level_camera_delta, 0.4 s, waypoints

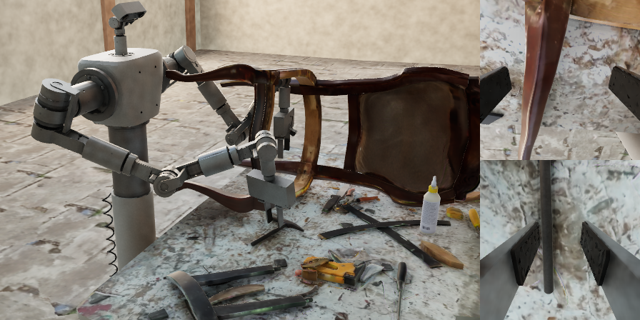R 120 808 1612, 14 98 17, 75 1 -66, 38. L 185 731 2108, 2 100 0, -34 1 -94, 94. Camera 874, 0 34 94, 100 0 0

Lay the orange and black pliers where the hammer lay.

R522487416508513486499 L500500500500500500500
